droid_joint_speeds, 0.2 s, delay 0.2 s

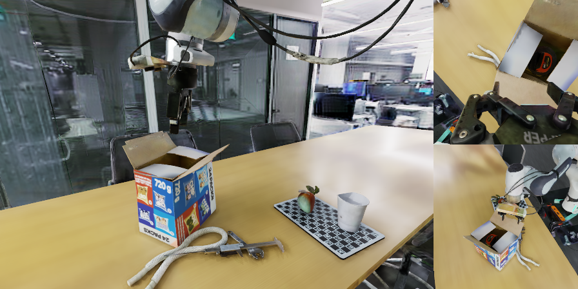R joints 35 20 -13 -85 9 110 139, 626 300 358, 8 14 -99, 87 -49 0, 88. Camera 55 429 489, 88 -37 -29, -40 -92 -2

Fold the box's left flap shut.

[0.00, 0.00, 0.00, -0.01, 0.00, 0.00, 0.00, 0.00]
